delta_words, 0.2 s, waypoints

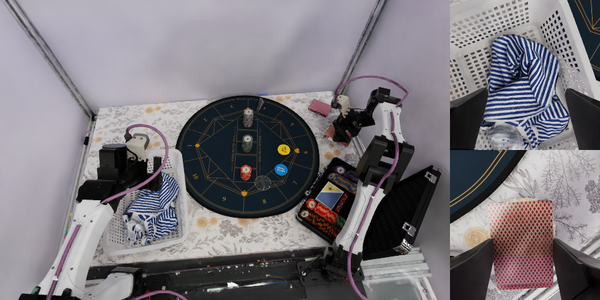R 430 861 625, -49 79 37, 61 1 80, 63. L -265 745 384, 16 71 69, 98 -3 -19, 88. Camera 930, -2 84 54, 100 2 0

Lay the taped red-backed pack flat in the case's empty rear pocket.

R up 5 near 4 cw 1 close 14 L right 0 tipaway 0 open 1
